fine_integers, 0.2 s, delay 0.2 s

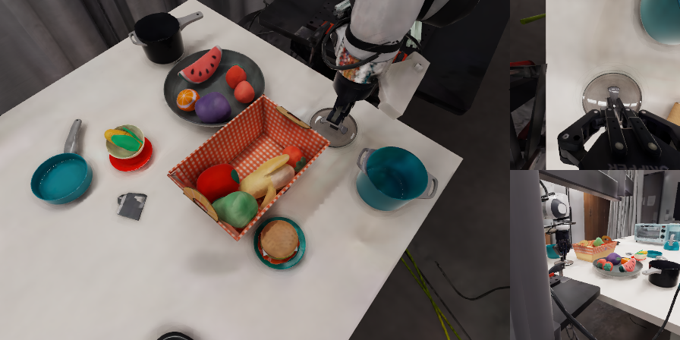R 388 56 30, -3 0 -100, 100 2 -3, 12. Camera 811 119 550, -37 -26 -89, -56 83 0
38752,5648,3032,-21837,-22318,272,1200

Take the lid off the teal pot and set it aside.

38226,5667,3107,-22075,-22347,73,4004
